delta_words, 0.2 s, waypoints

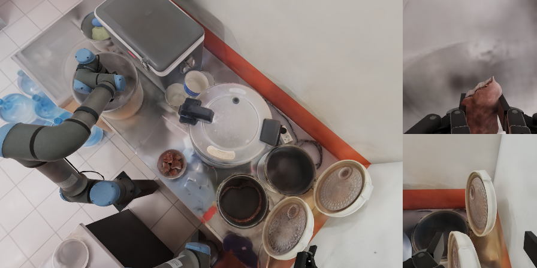R 358 656 -219, 62 53 58, 69 -2 -72, 87. L -531 1147 550, 0 100 0, -83 0 -56, 34. Camera 1225, 0 98 22, 100 0 0

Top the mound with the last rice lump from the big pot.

R open 1 L right 17 up 52 near 18 tipaway 1 ccw 2 tipleft 1 open 1
